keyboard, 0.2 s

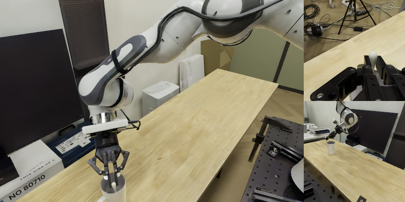R -119 538 397, 24 60 -77, -96 3 -28, 13. Camera 707, 0 52 85, 100 0 0

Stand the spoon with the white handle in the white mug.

> f4 x12
